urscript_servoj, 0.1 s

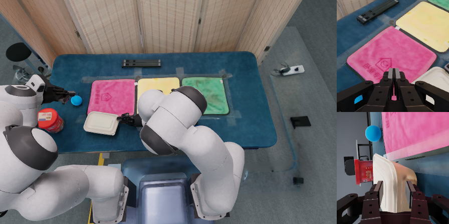R joints 66 29 -24 -139 141 115 -116, 368 208 56, 20 92 -35, -7 -34 -94, 32. L joints -4 -16 42 -145 -46 127 71, 431 420 249, 48 -53 -70, -74 -67 0, 1. Camera -119 -32 1081, 46 -3 -89, -4 -100 1
servoj([1.1583, 0.5148, -0.4251, -2.4185, 2.4586, 2.0045, -2.0203]) # right
rq_move(158) # right
servoj([-0.0751, -0.2781, 0.7393, -2.5278, -0.8001, 2.2235, 1.2309]) # left
rq_move(251) # left

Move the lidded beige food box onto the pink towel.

servoj([1.1593, 0.5304, -0.4190, -2.3979, 2.4577, 2.0061, -2.0153]) # right
rq_move(255) # left
